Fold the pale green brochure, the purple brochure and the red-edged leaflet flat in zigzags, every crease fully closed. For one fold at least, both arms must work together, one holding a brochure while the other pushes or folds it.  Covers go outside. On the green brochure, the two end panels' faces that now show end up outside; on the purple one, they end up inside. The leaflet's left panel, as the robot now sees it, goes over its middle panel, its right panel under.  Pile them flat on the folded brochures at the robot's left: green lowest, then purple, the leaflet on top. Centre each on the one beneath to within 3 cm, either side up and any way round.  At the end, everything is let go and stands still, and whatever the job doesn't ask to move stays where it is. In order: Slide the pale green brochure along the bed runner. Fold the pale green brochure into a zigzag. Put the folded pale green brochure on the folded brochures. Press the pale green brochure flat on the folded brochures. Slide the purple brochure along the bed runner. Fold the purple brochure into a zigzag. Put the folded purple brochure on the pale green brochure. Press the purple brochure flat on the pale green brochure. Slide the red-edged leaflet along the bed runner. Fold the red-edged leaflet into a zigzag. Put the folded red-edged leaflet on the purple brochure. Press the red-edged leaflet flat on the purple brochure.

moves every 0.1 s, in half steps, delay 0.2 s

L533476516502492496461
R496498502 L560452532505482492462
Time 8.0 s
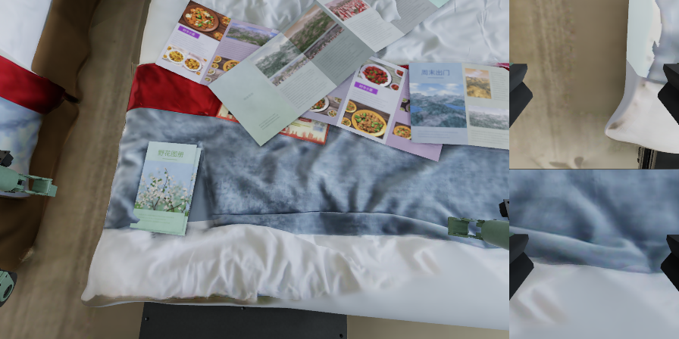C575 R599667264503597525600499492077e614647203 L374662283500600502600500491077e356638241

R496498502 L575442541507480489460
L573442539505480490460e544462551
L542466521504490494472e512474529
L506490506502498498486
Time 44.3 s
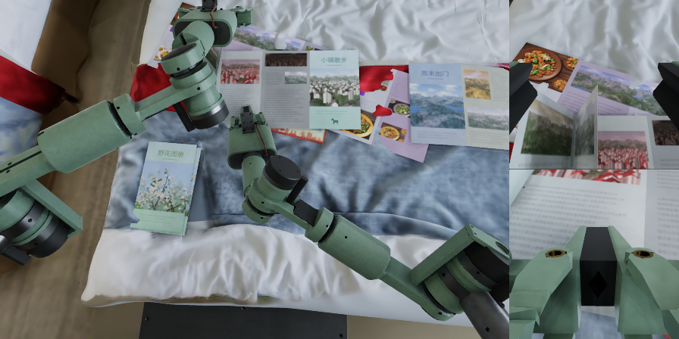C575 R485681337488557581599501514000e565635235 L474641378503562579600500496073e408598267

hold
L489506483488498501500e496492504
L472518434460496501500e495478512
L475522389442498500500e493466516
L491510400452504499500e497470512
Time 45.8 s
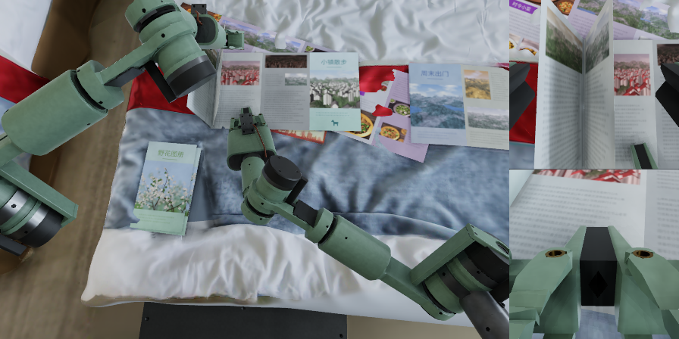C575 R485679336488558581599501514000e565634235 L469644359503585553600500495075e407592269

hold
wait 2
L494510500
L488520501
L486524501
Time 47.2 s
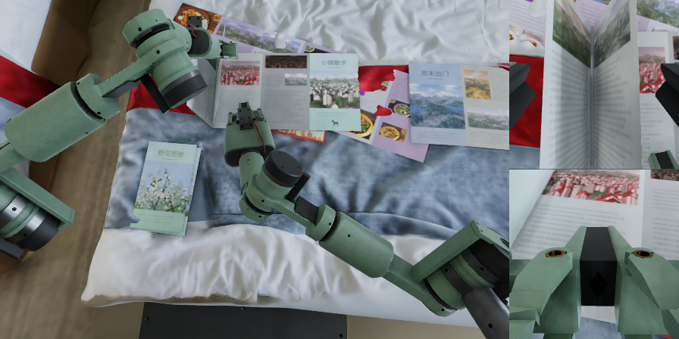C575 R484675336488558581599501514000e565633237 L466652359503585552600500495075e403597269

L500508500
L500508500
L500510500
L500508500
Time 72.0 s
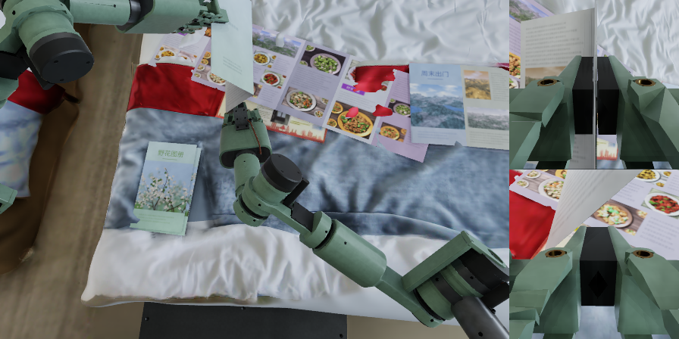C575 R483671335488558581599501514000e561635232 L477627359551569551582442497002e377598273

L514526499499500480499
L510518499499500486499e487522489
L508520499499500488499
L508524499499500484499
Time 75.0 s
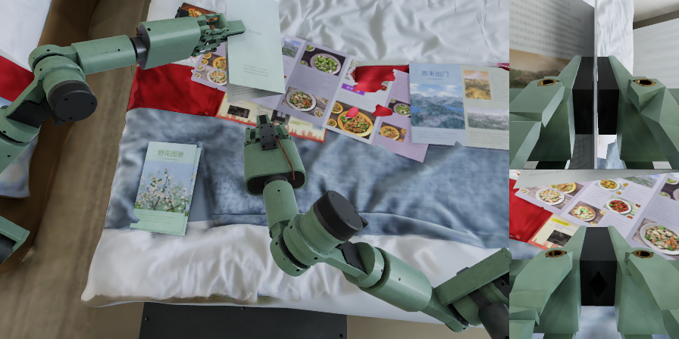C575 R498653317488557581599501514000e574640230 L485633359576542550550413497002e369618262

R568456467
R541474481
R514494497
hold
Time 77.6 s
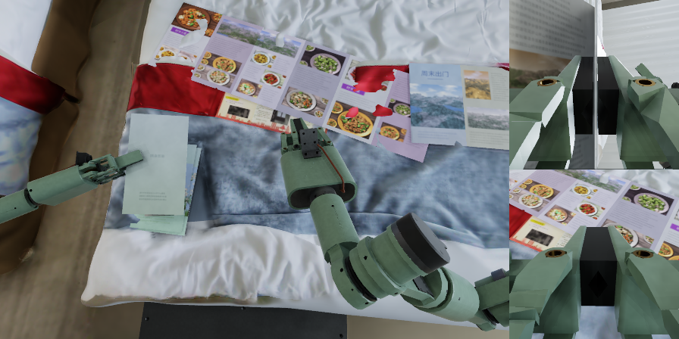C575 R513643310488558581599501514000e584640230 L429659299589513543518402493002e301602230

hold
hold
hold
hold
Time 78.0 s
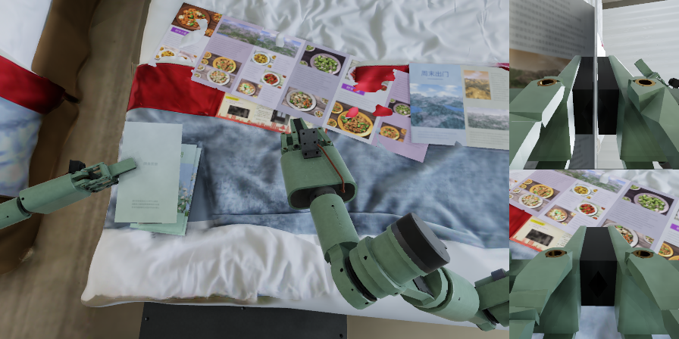C575 R513643310488558581599501514000e584640230 L426660297590513543517402494002e300601228

L506540502500500504499e512522503
L520612501499500512499e539560509
L524624496499500514499e543564507
L516562495499500508499e522534503
L504510498
hold
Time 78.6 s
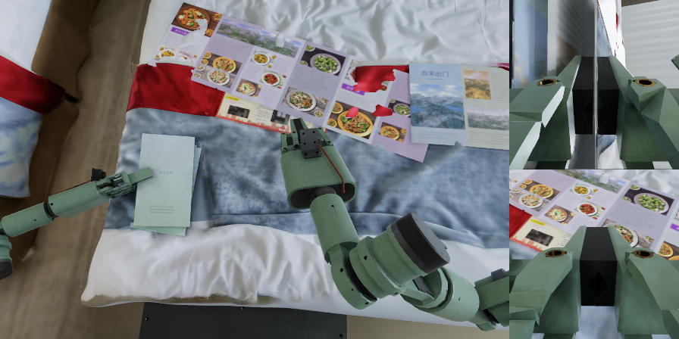C575 R513643310488558581599501514000e584640230 L430678296588520543524403495002e305609229

hold
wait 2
R484510499498496498500e494500500
R439536494491482493500e474498502
R387568484481464485500e450496503
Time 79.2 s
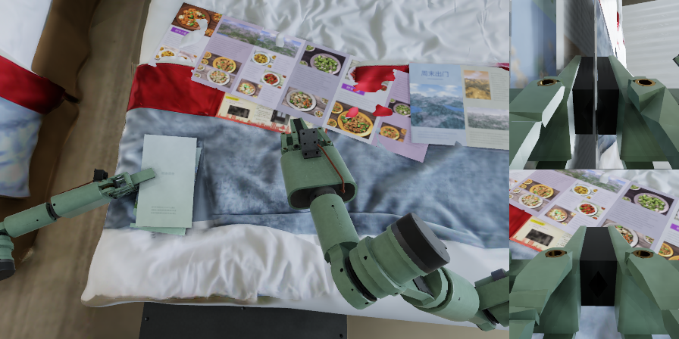C575 R512643310488558581599500514000e583639230 L430678296588520542524403495002e306610229

R344588468475452484500e428492505
R320596450473446486500e418488503
R317596432473444488500e416486502
R324588420475444492500e418484498
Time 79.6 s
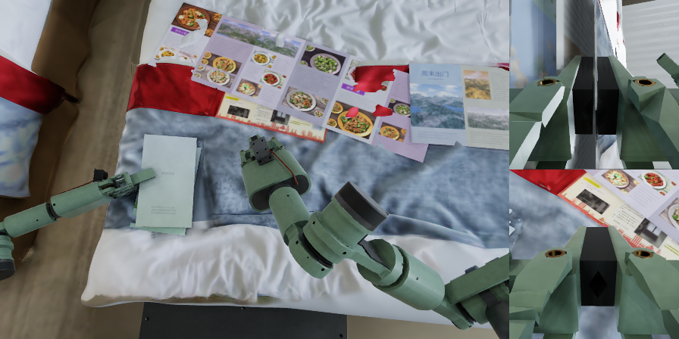C575 R487659306474571566591494542000e572639231 L430678296588520542524403495002e306610229

R350570420480452495500e429486495
R387550433486464499500e443488494
R435528458492480501500e470494496
R475512484496494500500e488498499
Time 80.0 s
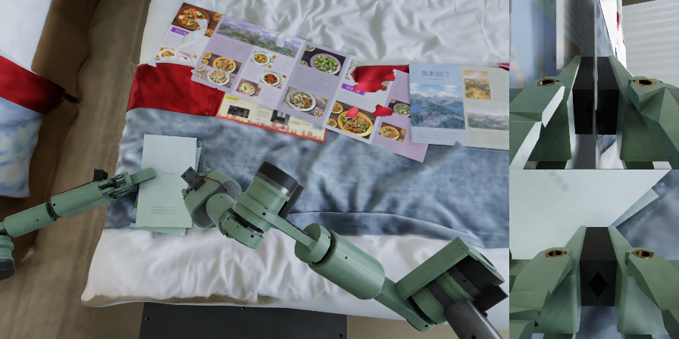C575 R453676290458581540568499574000e557636231 L430678296588520542524403495002e306610229

R496500498
hold
hold
hold
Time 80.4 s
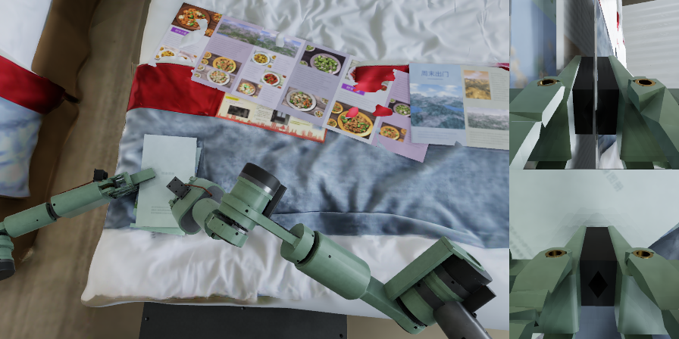C575 R448679286456582535563501577000e553635230 L430678296588520542524403495002e306610229

L500494500500500500533
L500486500500500500533
L500490500500500498527
L500498500500500498508
hold
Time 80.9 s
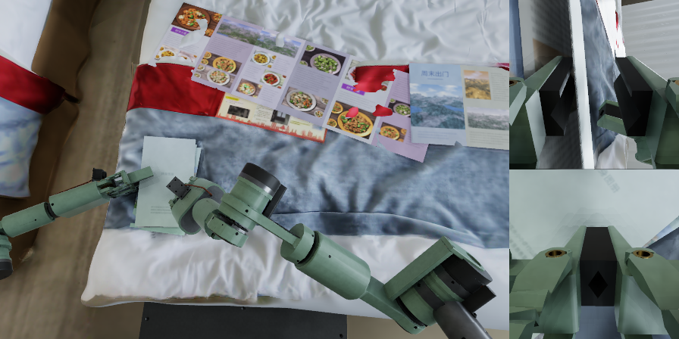C575 R448679286456582535563501577000e553635230 L430676296588519543524403494030e305609229

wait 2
R500502500
R500504500
R500504500
R500506500
R500506500
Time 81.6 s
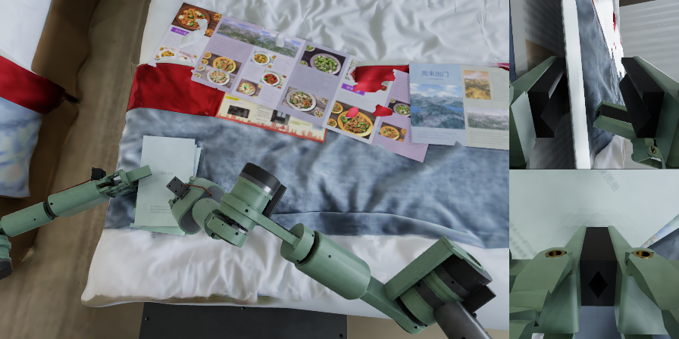C575 R448679286456582535563501577000e553635230 L430676297588519543523403494033e305609229

R500506500
R500504500
R500506500
R500506500
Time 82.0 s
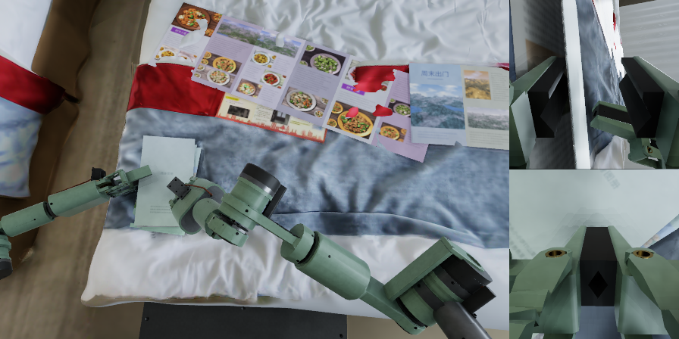C575 R448680286456582535563501577000e553635230 L430676297588519543523403494033e305609229

R500506500
R500506500
R500506500
R500504500
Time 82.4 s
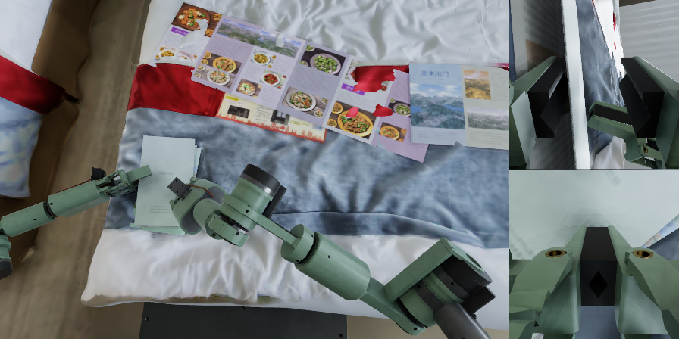C575 R448681287455582535563501577000e553635230 L430676297588519543523403494033e305609229

R500506500e509498507
R500504500e509498507
R500500500
R500500500
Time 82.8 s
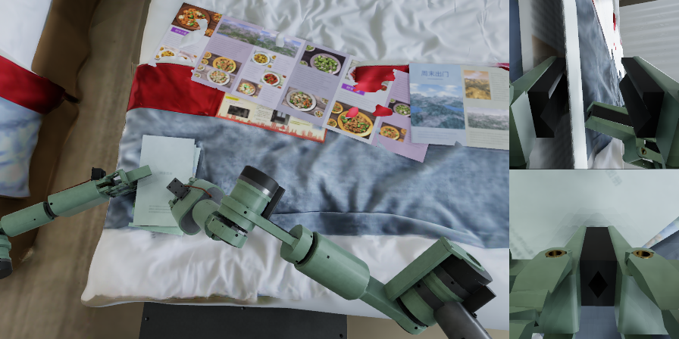C575 R447681287455582536563501577000e554635230 L430676297588519543523403494033e305609229

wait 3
L466490494e479478491
L402470476e446434474
L392466471e442422470
L447484486e473460486
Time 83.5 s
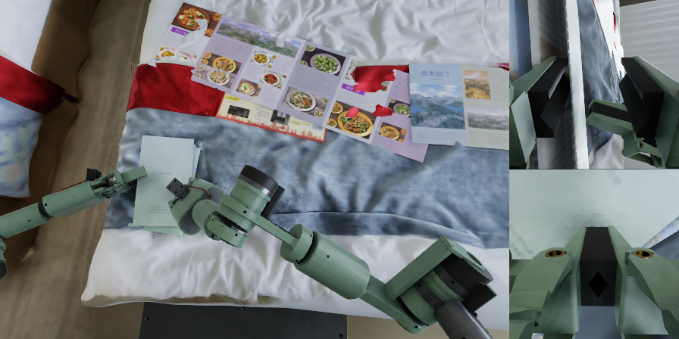C575 R447681286455582536563501578000e554635230 L424674295588519543524403495033e303606228

L488498495
hold
hold
hold
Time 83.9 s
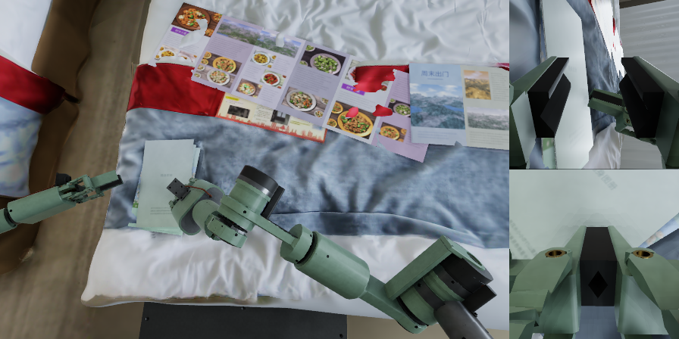C575 R447681286455582535563501577000e554635231 L413672293588520543525403494033e296597225

hold
R533474518502502502500
R565450538504502504500
R544468527
R515492507
hold
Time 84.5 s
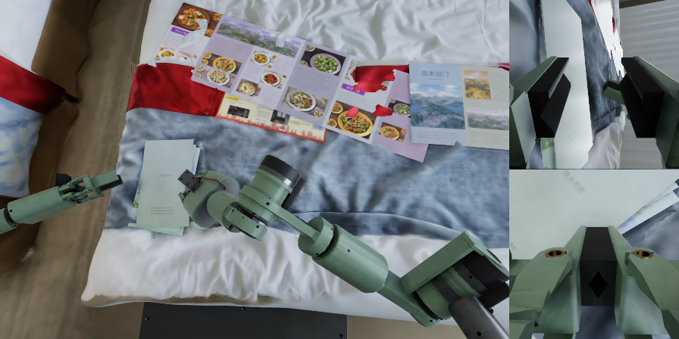C575 R455676291455581537564500577000e560635233 L413671293588520543524403494033e296597225

hold
hold
R504500506e502500500
R513500517498500502500e508504497
R528498532496500504500e514508495
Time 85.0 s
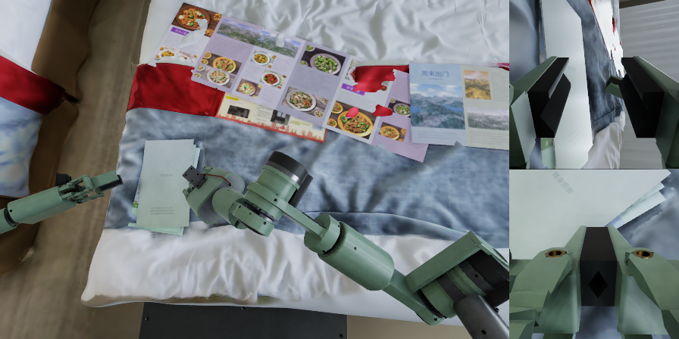C575 R456675292455581538564500577000e561635233 L413671293588520543524403495033e296597225

R546498551496500506500e522512493
R562500564498502506500e529514490
R581502575499504508500e535516488
R598502584499502510500e539516485
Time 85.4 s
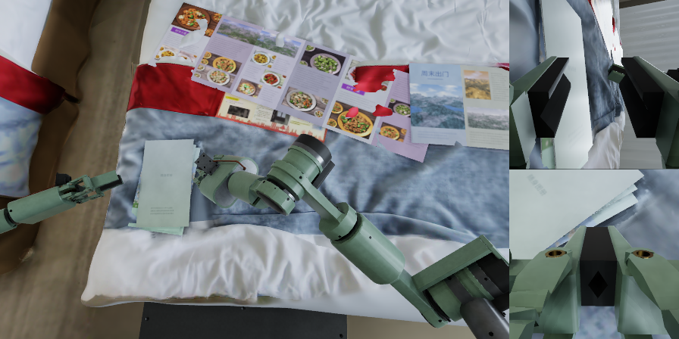C575 R462675299452580536563503578000e564637232 L413671292588520543524403495033e296597225

R616506590501504512500e545516485
R630506589503506512500e547516483
R648512586505508510500e549514483
R654512580507508510500e549514481
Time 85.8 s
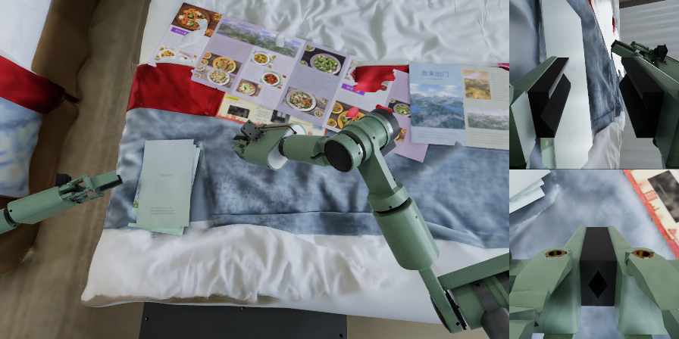C575 R484675317446576537563507577000e573640229 L413671292588520543524403495033e296597225

R661514575509510507500e549512481
R661514563510510505500e549510481
R654512552512510505500e545510481
R637510539510510503500e539506483
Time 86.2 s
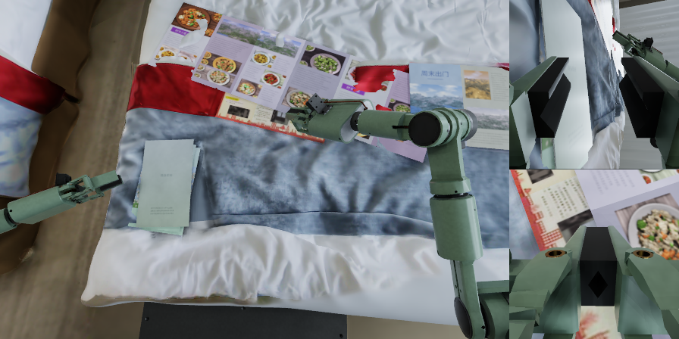C575 R517677334444570545567506574000e583642225 L413671292588520543524403495033e296597225

R616510528508508501500e533504486
R588506520506506500500e523502490
R553504510504504500500e514502493
R520502503e506502496
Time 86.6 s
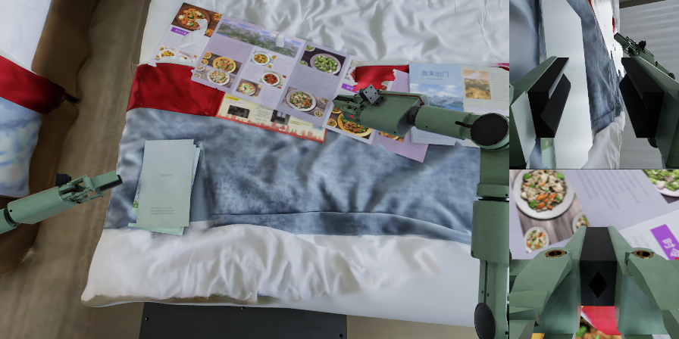C575 R544679342446565553571502570000e590644222 L413671292588520543524403495033e296597225

R502500500
hold
hold
hold
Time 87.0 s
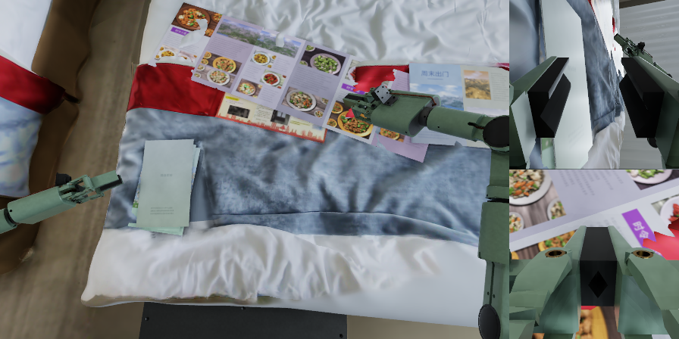C575 R548680343447565555572501570000e592644221 L413671292588520543524403495033e296597225

R500502500
R500504500
R500506500
R500506500
R500504500
R500504500
R500506500
R500504500
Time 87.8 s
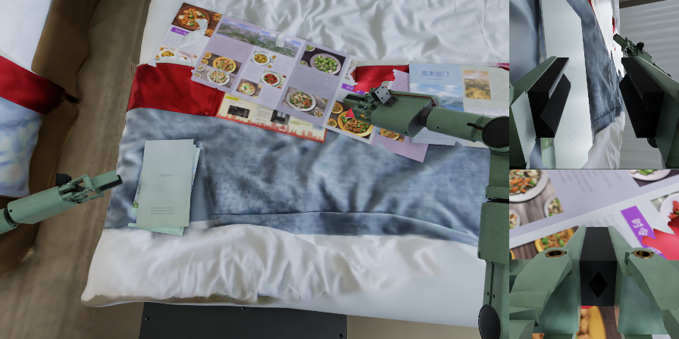C575 R548681343447565555572500570000e592644221 L413671292588520543524403495033e296597225

R500504500
R500504500
R500506500
R500506500
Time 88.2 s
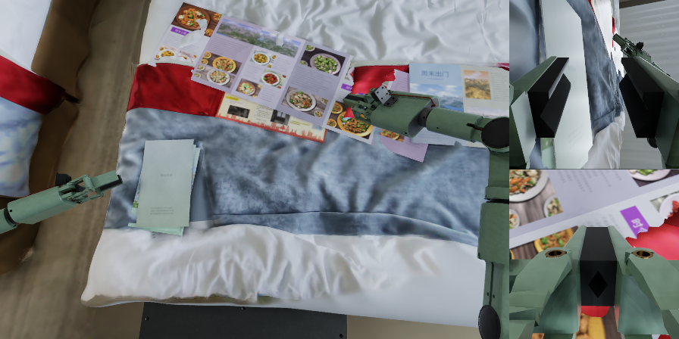C575 R548681343446564555572501570000e592644221 L413671292588520543524403495033e296597225

R500500500
R500500500
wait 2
R488502499
R476502498500498500500
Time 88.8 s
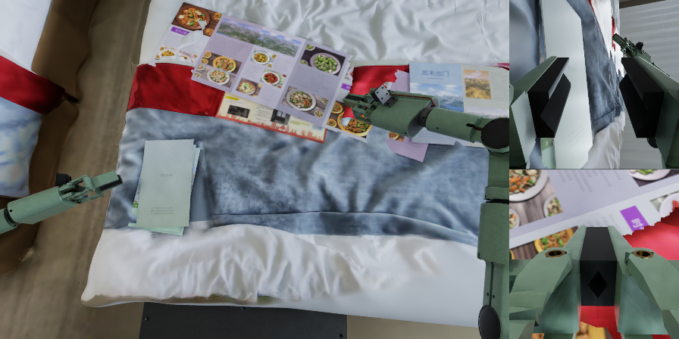C575 R548681343446564555572500570000e592644221 L413671292588520543524403495033e296597225

R472500498
R472500496500496500500
R470502496
R470502496
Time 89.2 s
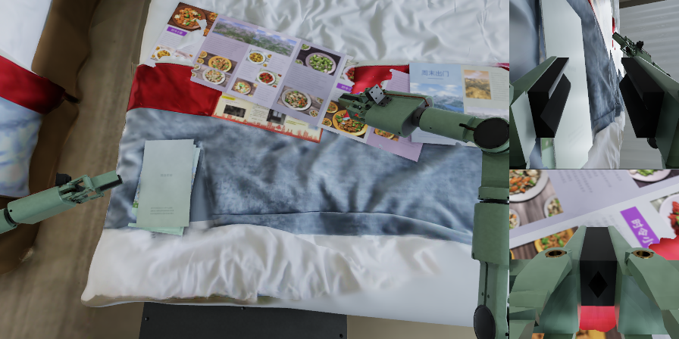C575 R545681343446564555571500570000e590644221 L413671292588520543524403495033e296597225

R470500496500496500500
R476500496
R476502496
R472502498498498500500
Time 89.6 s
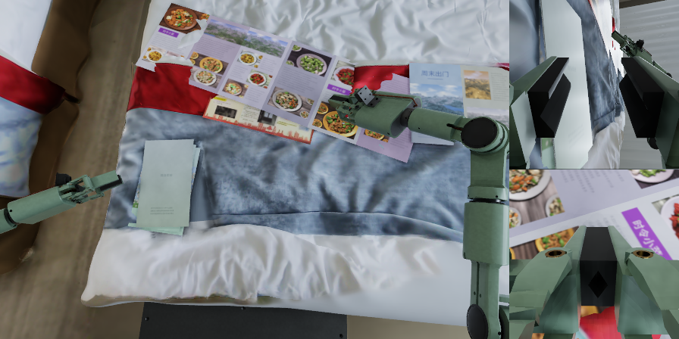C575 R539681343445564554570500571000e587644222 L413671292588520543524403495033e296597225

R470500498
R470500496500496500500
R470500496
R470502498
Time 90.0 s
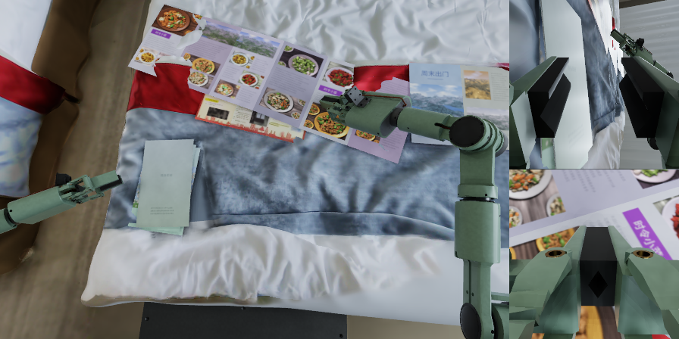C575 R533681342444564553569500573000e584644222 L413671292588520543524403495033e296597225

R468502496500496500500
R476500496
R478500497
R472502498
